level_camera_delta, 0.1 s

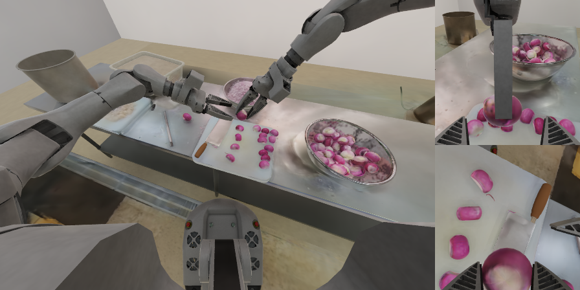R 110 404 460, -50 87 0, -87 -50 0, 50. L 48 388 457, 91 42 -1, -1 0 -100, 77. Base. Head 0 54. Camera 626, -1 81 58, 100 1 0

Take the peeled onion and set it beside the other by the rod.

R500500500500500500494 L506506500500500501501
